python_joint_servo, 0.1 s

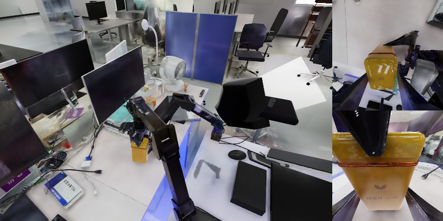R joints 32 142 84 48 -75 -15, 348 107 67, -30 95 -5, 95 31 6, 83. L joints -31 117 113 -84 -6 -50, 342 110 160, 4 8 -100, 32 -95 -6, 59. Camera -49 594 825, 35 -71 -61, -90 -44 0
right.servo_j([0.552, 2.481, 1.463, 0.843, -1.309, -0.265])
right.gripper.move(0.083)
left.servo_j([-0.545, 2.039, 1.973, -1.472, -0.111, -0.871])
left.gripper.move(0.059)

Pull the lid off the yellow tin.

right.servo_j([0.552, 2.500, 1.456, 0.824, -1.285, -0.246])
right.gripper.move(0.042)
left.servo_j([-0.562, 2.007, 2.004, -1.498, -0.145, -0.882])
left.gripper.move(0.018)
